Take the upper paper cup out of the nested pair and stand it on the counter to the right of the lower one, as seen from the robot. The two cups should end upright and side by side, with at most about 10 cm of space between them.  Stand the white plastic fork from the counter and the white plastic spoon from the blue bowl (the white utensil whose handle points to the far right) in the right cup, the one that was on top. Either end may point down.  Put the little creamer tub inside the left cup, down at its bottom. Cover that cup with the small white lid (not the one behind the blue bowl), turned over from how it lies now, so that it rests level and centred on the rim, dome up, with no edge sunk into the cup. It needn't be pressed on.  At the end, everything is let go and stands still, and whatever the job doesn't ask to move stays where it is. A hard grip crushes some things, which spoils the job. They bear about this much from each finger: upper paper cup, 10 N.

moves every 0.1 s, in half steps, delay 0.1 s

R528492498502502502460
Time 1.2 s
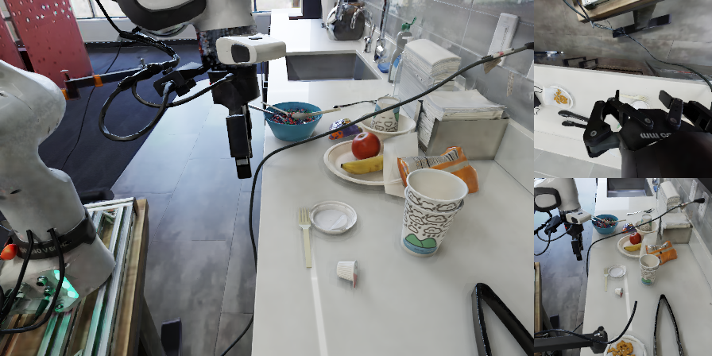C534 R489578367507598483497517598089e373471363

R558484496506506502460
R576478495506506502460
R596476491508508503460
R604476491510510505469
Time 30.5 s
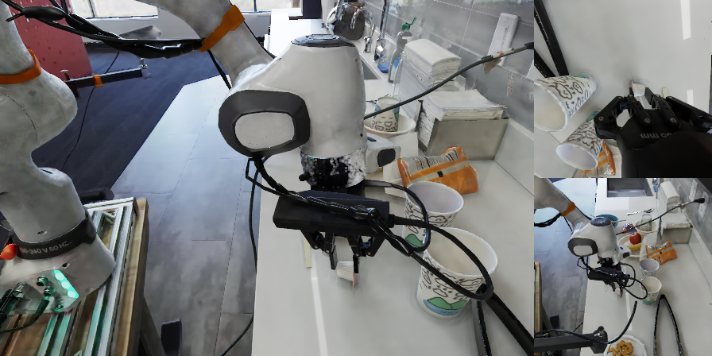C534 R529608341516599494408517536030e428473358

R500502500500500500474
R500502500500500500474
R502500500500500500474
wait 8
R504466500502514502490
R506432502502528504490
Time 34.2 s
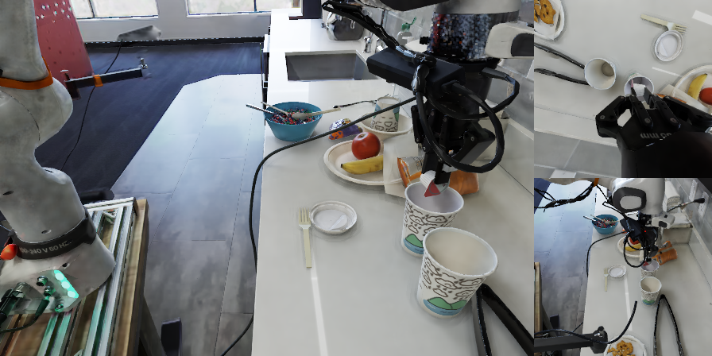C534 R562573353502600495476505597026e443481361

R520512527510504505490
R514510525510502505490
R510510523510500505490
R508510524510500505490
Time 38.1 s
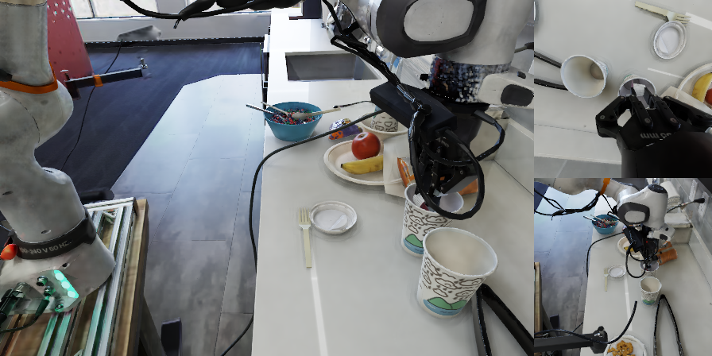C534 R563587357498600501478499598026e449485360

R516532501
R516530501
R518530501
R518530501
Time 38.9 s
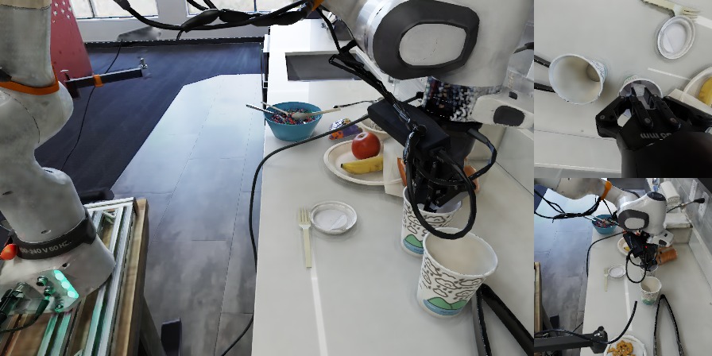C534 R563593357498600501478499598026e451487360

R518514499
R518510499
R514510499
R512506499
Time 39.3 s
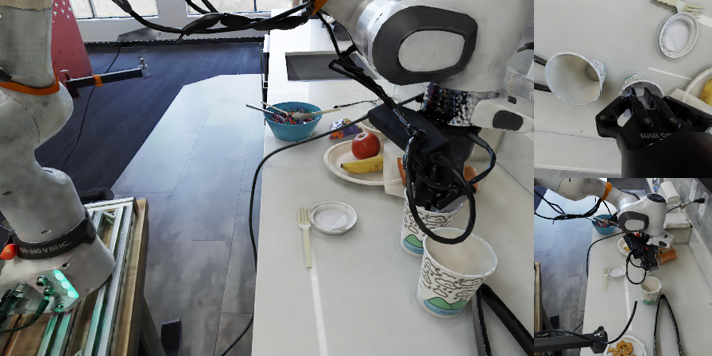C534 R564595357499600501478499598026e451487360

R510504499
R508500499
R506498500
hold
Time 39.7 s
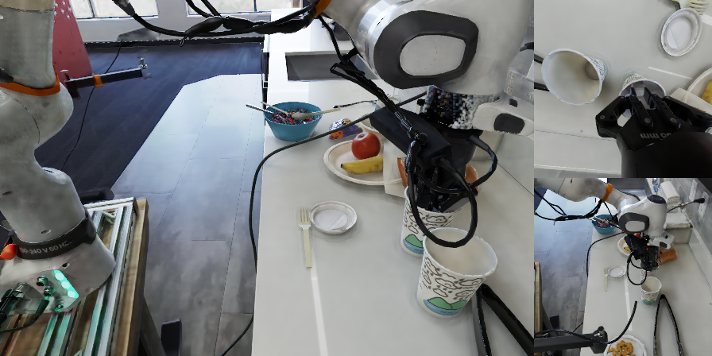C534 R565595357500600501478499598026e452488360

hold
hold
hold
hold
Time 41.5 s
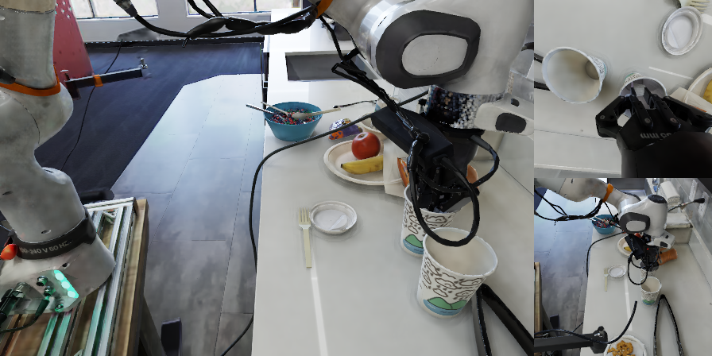C534 R565595357500600500478500598029e452488360

hold
hold
hold
hold
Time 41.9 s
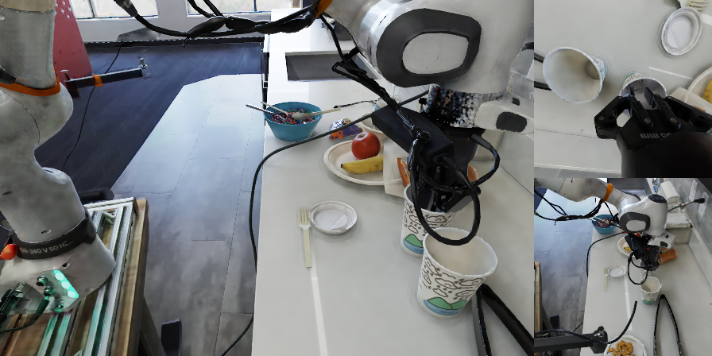C534 R565595357500600500478500598033e452488360

hold
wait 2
R498456500
R498412500
R498372504
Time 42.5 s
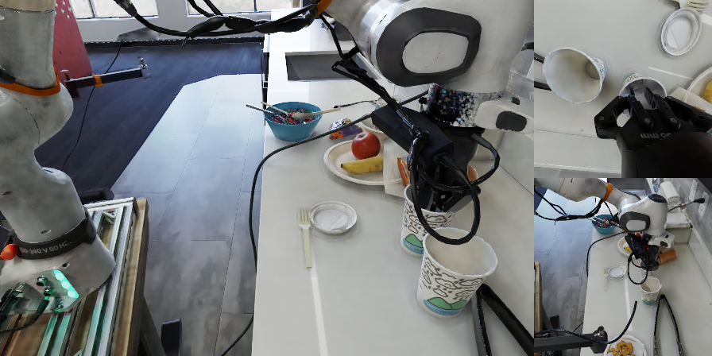C534 R565594357499600500478500598033e452487360

R500346506
R496368532
R492402557
R492444561
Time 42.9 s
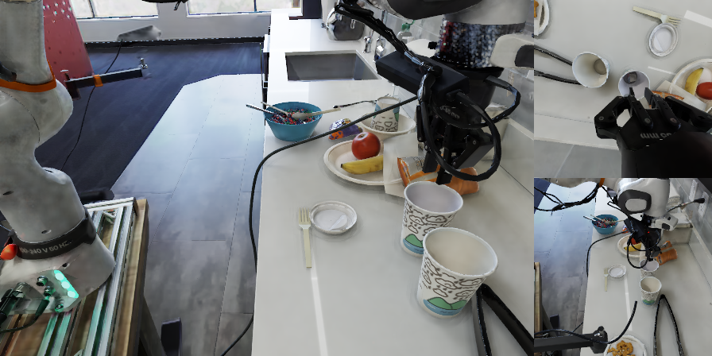C534 R564574358500600500478500598033e447483361

R489472575
R488486579
R486490585
R488492561
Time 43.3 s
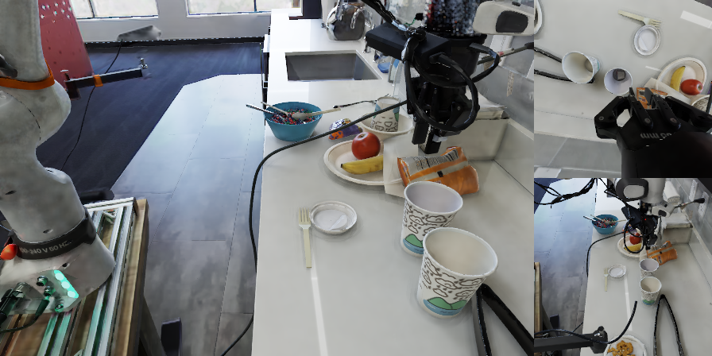C534 R563569370500600501478499598033e444482364

R485490563
R481488566
R478486578
R480488560
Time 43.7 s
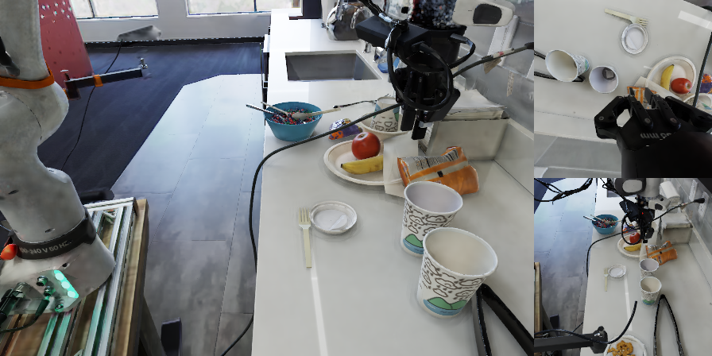C534 R561568381500600501478499598033e443481366

R481488564
R479488568498502500500
R477488576
R476488588498506502500
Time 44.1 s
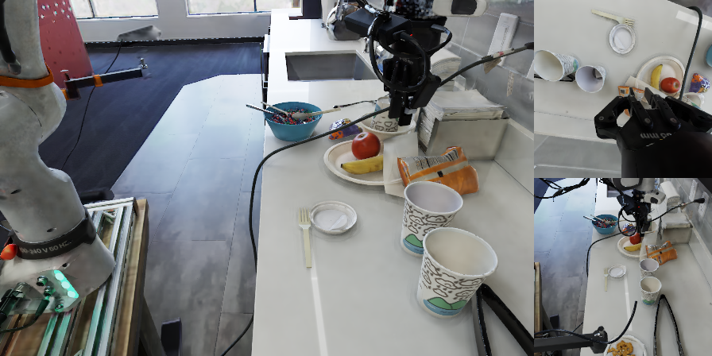C534 R559566392500600500479500598033e442481369

R477488592500508502500
R480488588500508502500
R484490585500512504500
R486490585498514504500
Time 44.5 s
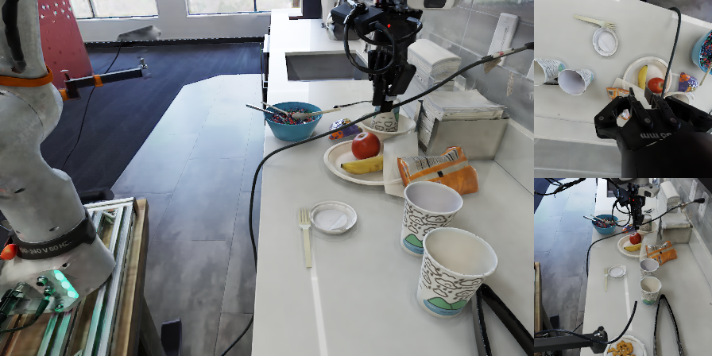C534 R554565408498600500483499599033e441480373

R490492589498516504500
R499496570500512504500
R501502572500516506500
R503504576500520506500
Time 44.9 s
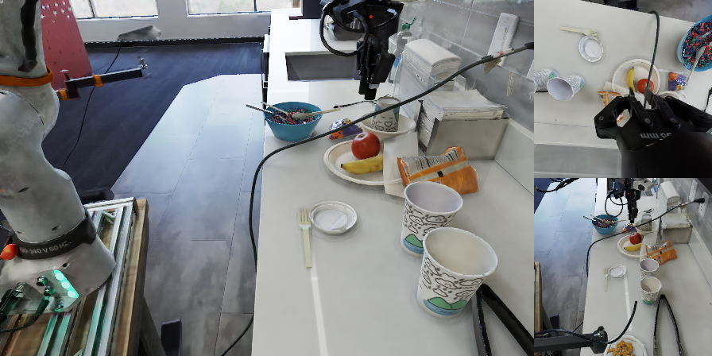C534 R550564419496600500490500599033e441481376

R502506588501524508500
R505506574502518506500
R504506578503520508500
R502508582503524508500
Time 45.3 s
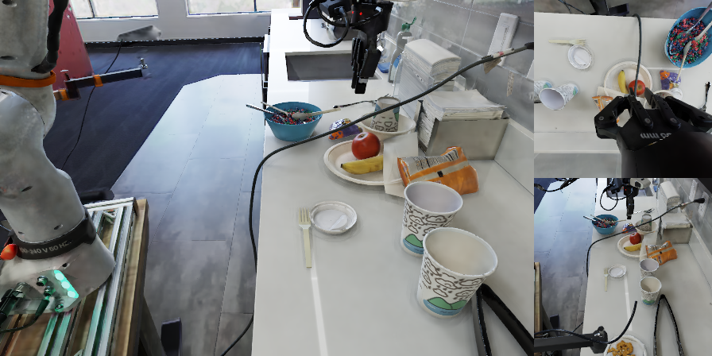C534 R548565429494600500501500600033e444483379

R501508592503528510500
R497512602503528510500
R496518609505528510500
R497520600505524510500
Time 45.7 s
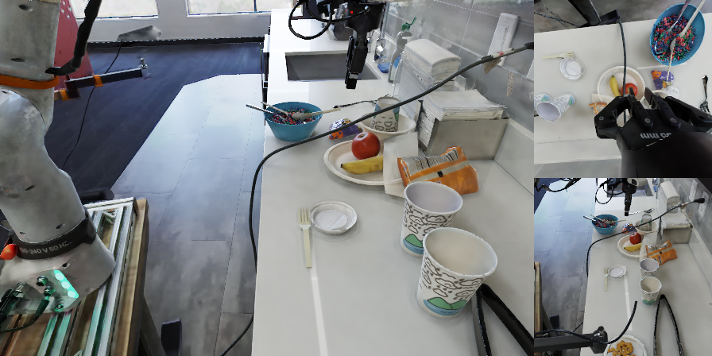C534 R546566440491600500514502599033e447487383

R497526598507520510500
R497532598507516510500
R497534598507512508500
R498530586507510508500
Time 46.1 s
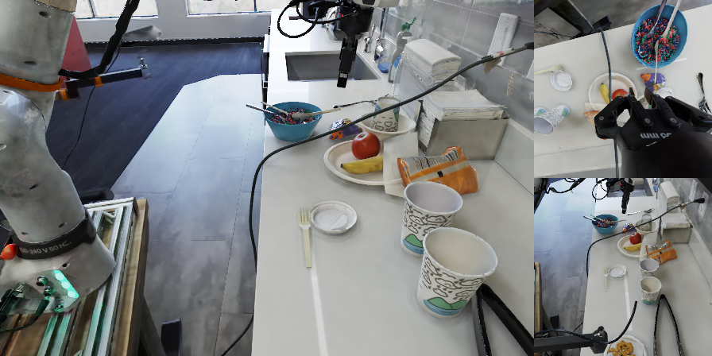C534 R543570455489599500524503597033e450492389

R497530576508506505500
R501526566508504505500
R502524556508502505500
R504520552508502503500
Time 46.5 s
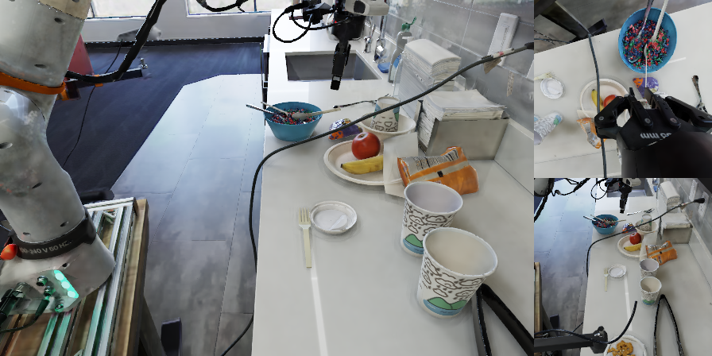C534 R542574462488599500526503596033e452496393

R503518546506502504500
R505516542506500504500
R505514540506500504500
R505514536506500504500
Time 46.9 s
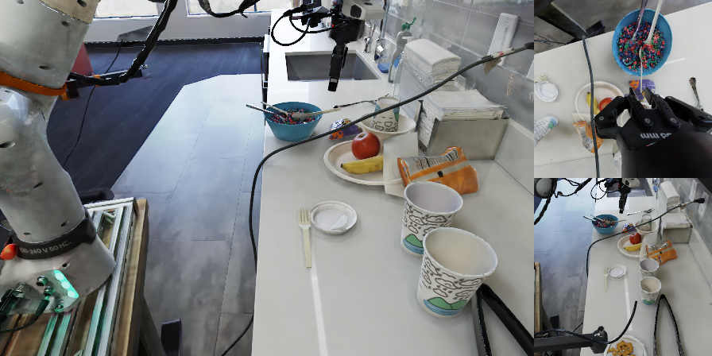C534 R541576467487599501526503596033e453498395

R504514534506500504500
R504514532506500504500
R506510528506500502500
R506506524506502502500
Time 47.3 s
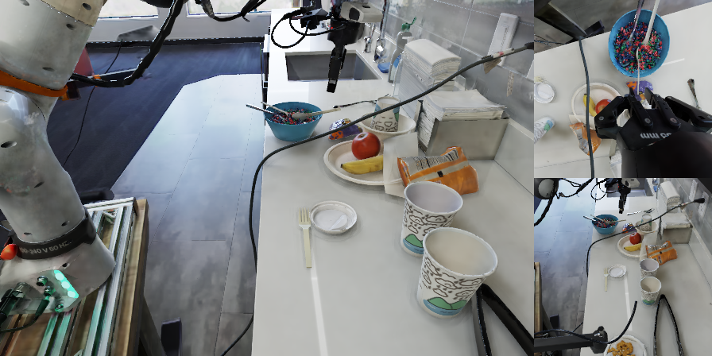C534 R541578469487599501526503596033e454500397

R507504520506502502500
R507502518506500502500
R507504518506500502500
R507504518506500502500
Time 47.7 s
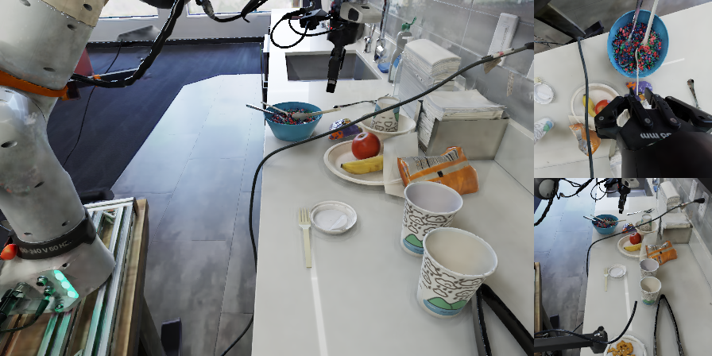C534 R541578470487599501527503596033e454500397

R507504516506500502500
R505504514506500502500
R503502510
R502500506
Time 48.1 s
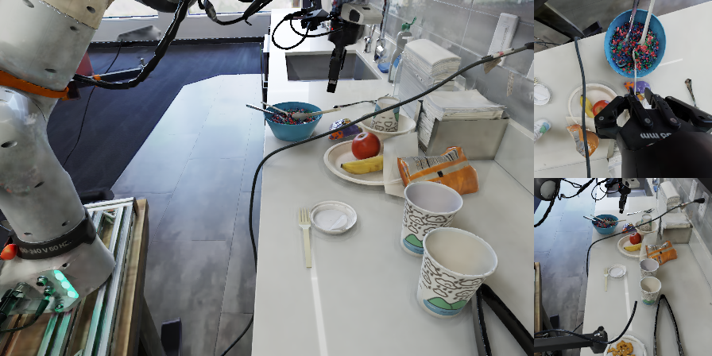C534 R541578471486599503527501596033e455502397

hold
hold
hold
hold
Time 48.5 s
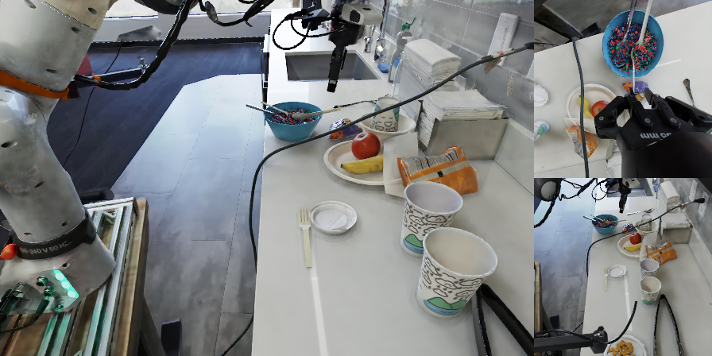C534 R542578472486599503527500596033e455502398

hold
R504524498500496500500
R506548496
R506548496
R506556494500496502500
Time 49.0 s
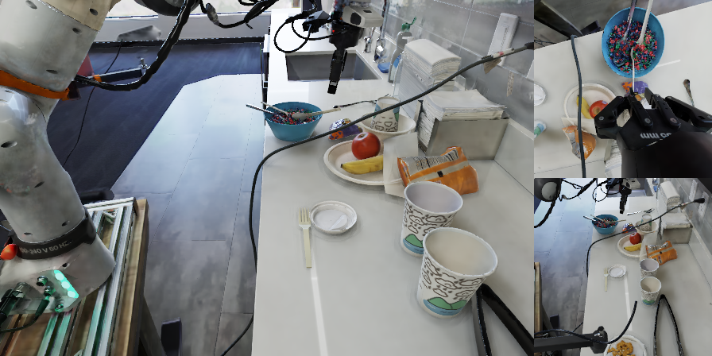C534 R543582472486599504526500597033e456503398

R504554494
R502546494498496500500
R500540494
R498534494
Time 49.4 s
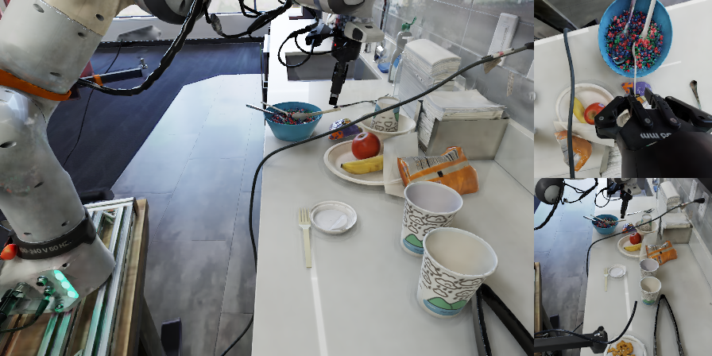C534 R543588472485599504524500597033e457506398

R498528494
R495520492
R495518492
R495518492
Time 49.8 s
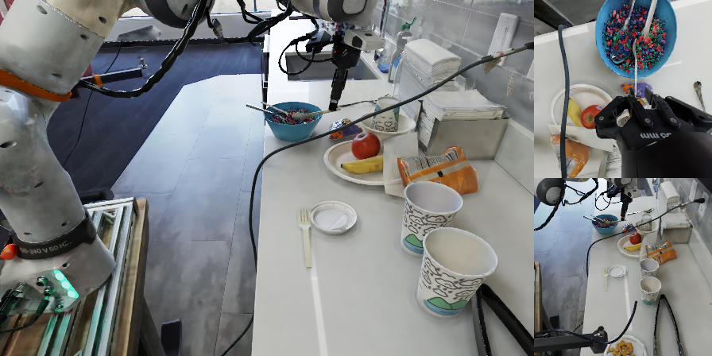C534 R543592473485599504524500597033e458507399

R495522490
R495524490
R495518490
R495512490
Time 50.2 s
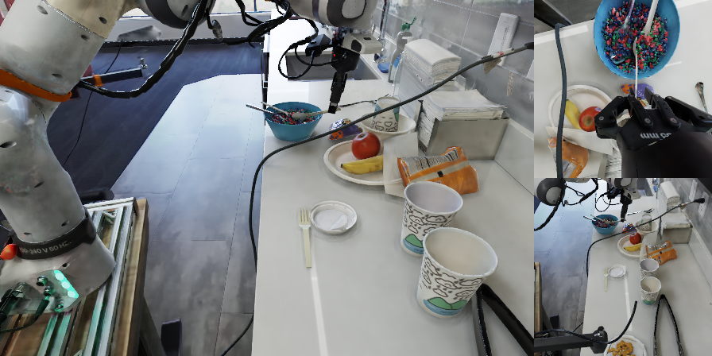C534 R543595473485599504524500597033e458507399

R497506490
R497504490
R497504490
R497504490
R497504490
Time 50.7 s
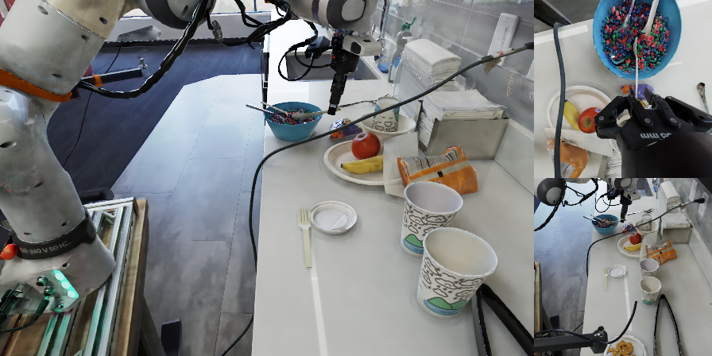C534 R543596473485599504524500597033e458507399

R497502490
R499498490
R499496490
R499494492
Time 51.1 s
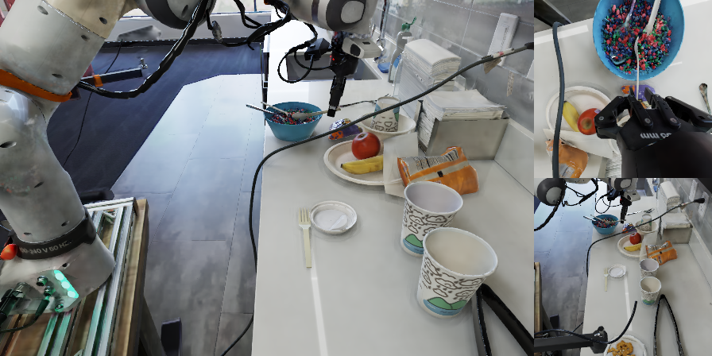C534 R543596472485599504524500597033e458507399

R500494494
R500496496
hold
hold
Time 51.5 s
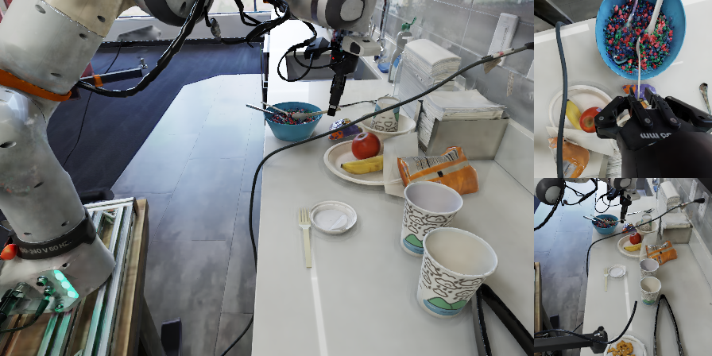C534 R543595472486599503524500597033e458506398

hold
hold
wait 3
R500500504502500500467
R500500502502500500467
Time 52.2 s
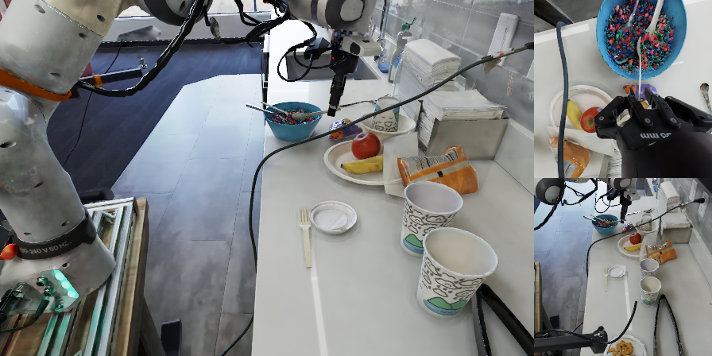C534 R543596471486599503524501597032e458506398

R500500502500500500469
R498500502500500500479
R498500502500500500489
hold
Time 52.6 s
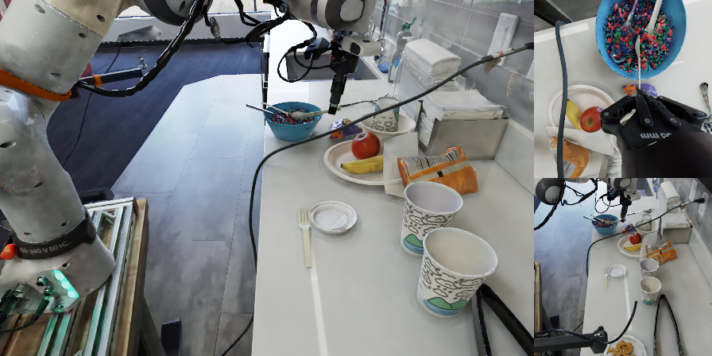C534 R543596472486599503524500597004e458506398

hold
hold
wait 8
R500456500
R500410500
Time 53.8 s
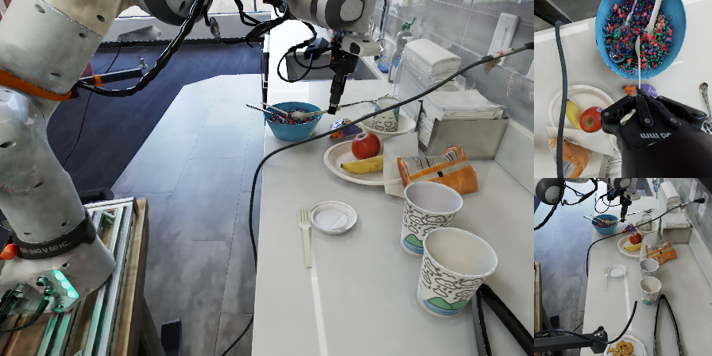C534 R543595472486599503523500597003e457505398

R501374486498502500496
R504352474498504498496
R508362443494510494496
R512382415489514493496
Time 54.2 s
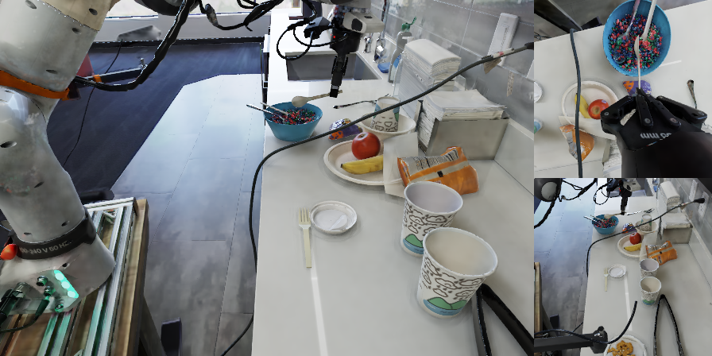C534 R543580470488599503523500597003e455501397

R514416395485518491496
R514444387483520489496
R508462389483520489496
R502476412487516493496
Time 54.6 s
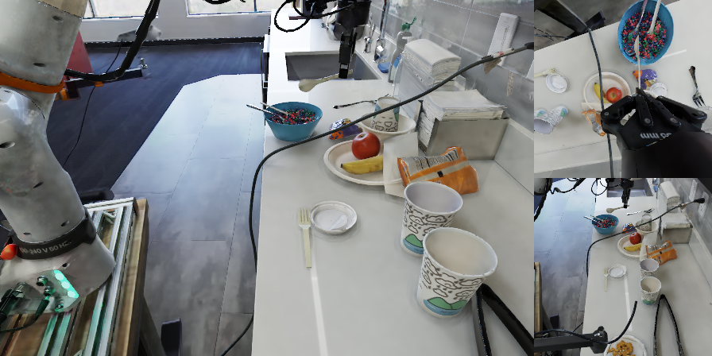C534 R546566458494600498530503595003e450494392

R504480415487518489496
R510480413487520487496
R510482417487518485496
R512482411487520485496
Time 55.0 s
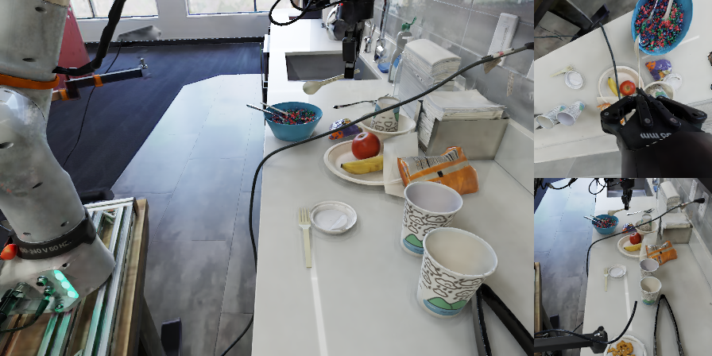C534 R547562445498600492538508592003e446488388

R511482405487520483496
R513482401487522481496
R513482399485522481496
R513482397485522481496
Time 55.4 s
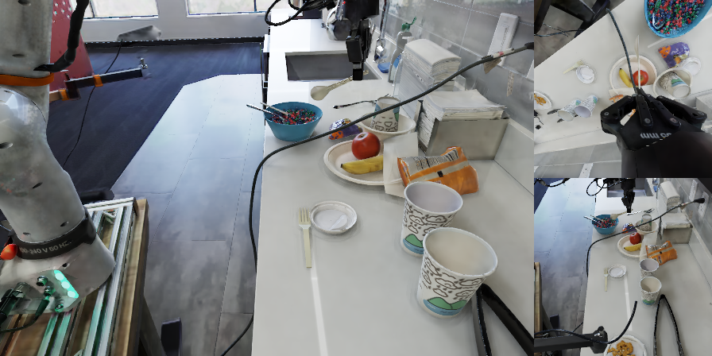C534 R549560432505599484547512587003e441483385

R513480399485522481496
R513482399487522481496
R515482399487522481496
R515482399486520479496
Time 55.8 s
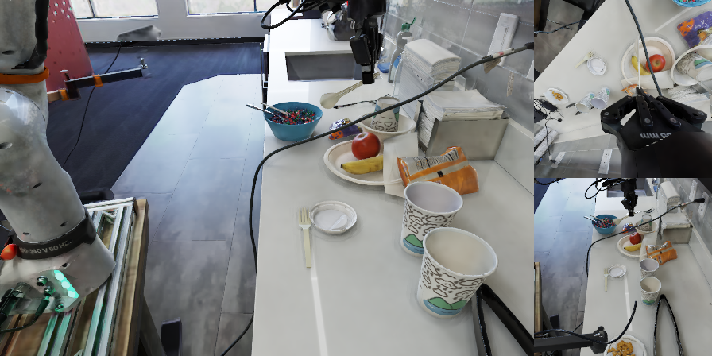C534 R551557417511596475557515581003e437479381

R515480401484520479496
R515480401484520479496
R515480403485522481497
R517480403487522481497
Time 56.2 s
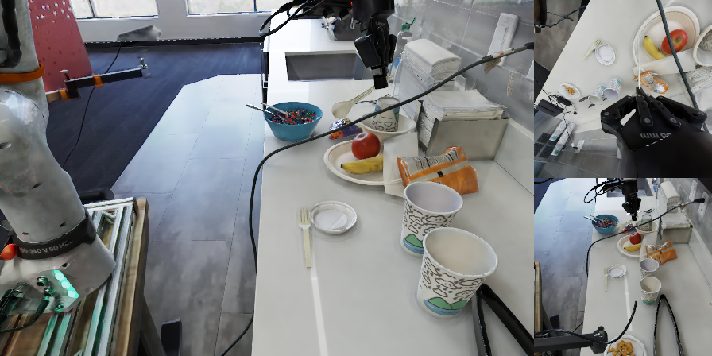C534 R553555402516593466566516573003e433477378

R519480402486520479497
R519480402486520479497
R519480402486520479497
R519478402484520479497
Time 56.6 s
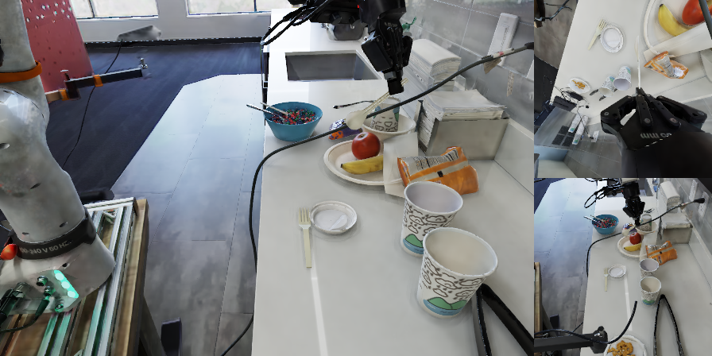C534 R555552387520588457575515565003e430475375

R519478402484520479497
R521478402484520479497
R521480402486520479497
R521480406487518481497
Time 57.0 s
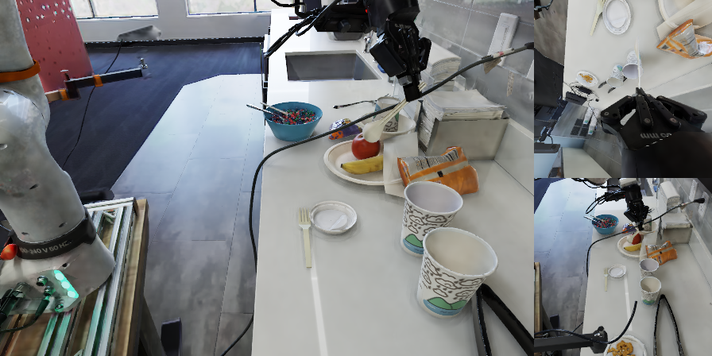C534 R557549370522581446583513554003e429474373

R521482406487518481497
R521482406487516481497
R522484416489514483497
R522488414489514483497
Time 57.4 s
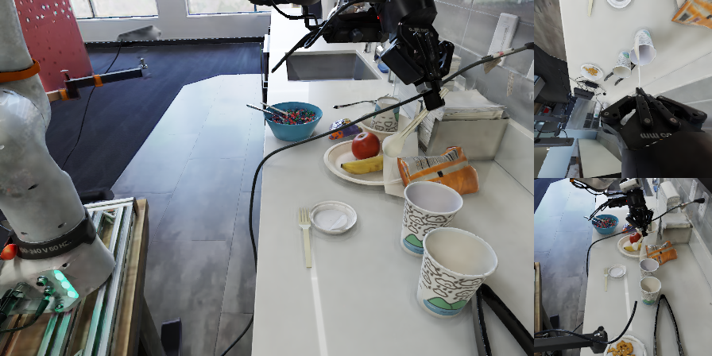C534 R559548358523576439588511547003e429474371

R522490412489514483497
R523492406489514483497
R523494424491510487497
R524498422493510486497
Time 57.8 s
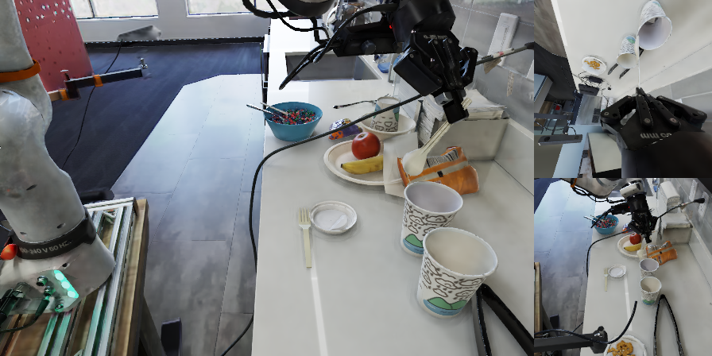C534 R560547345523571433592507540003e429474369

R526502420493508488497
R530506414491508489497
R529508428493506490497
R529508436493506490497
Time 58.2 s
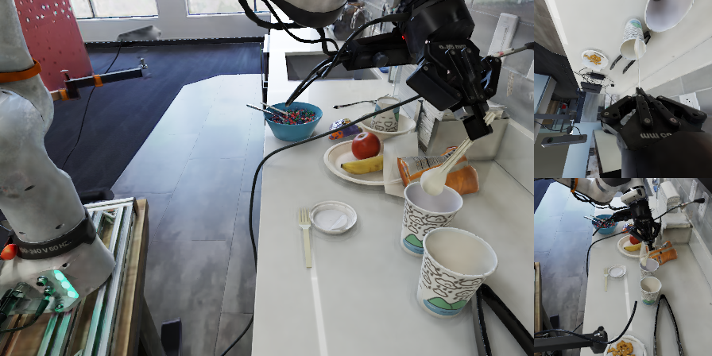C534 R561547333523568430594505535003e430474367

R528508448493504492497
R529506454493504492497
R527506458495504492497
R527504464495502492497
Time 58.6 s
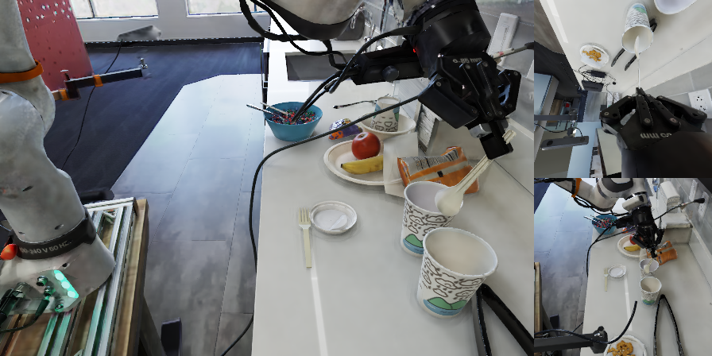C534 R562548325522566428595503532003e431475366

R526502468496502494497
R526500472496502494497
R526500474496502494497
R526500474496502494497
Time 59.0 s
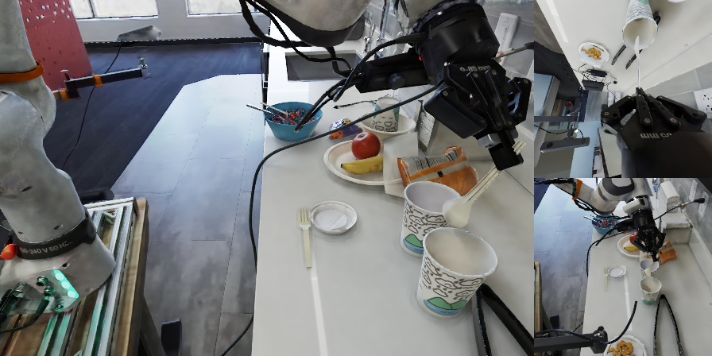C534 R562549321522565427595502531003e432475366

R528500474496500494497
R526498478498500494497
R527498484
R525496488
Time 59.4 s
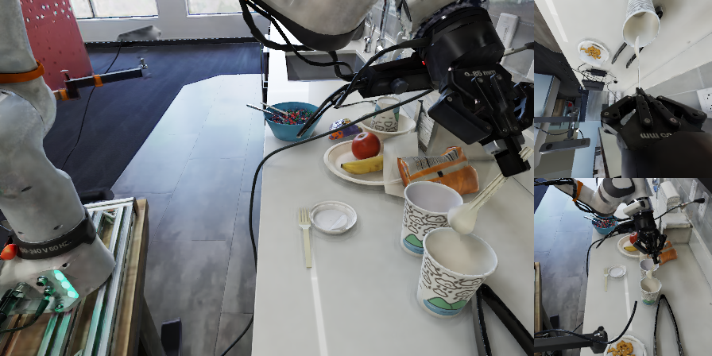C534 R563550319522565427595502530003e432475366

R523496490
R524496492
R524496492
R522496492
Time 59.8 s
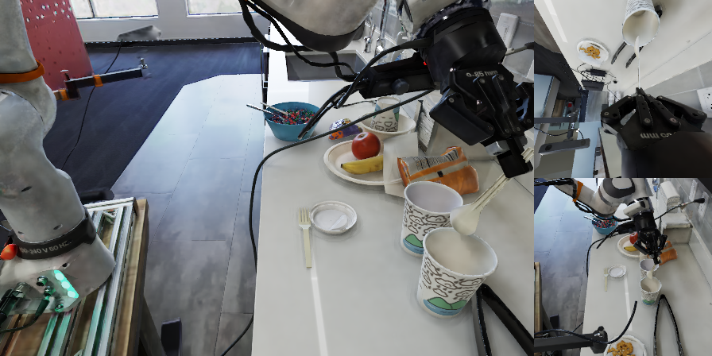C534 R563550319523564427595501530003e433475366

R518498495
R514498497
R508498499
R504498502
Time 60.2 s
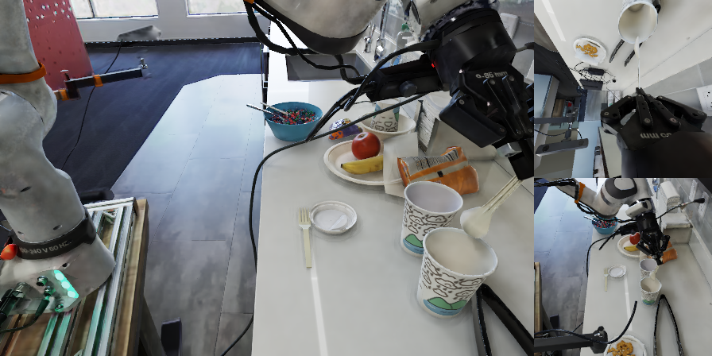C534 R565549318523563426595500530003e434476366

hold
R496498502
R496500502
R494500500
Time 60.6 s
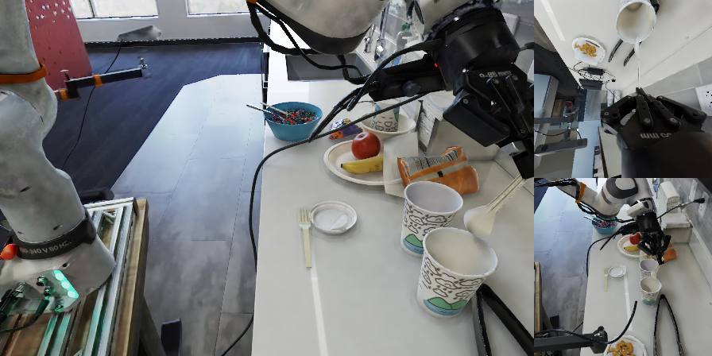C534 R566549318524563426595500531003e435476366

R494500500
R494500500
R494500500
R494500500
R494500500
R494500500
R494500500
R494500500
R494500500
R494500500
R496498500
R496498500
R496498500
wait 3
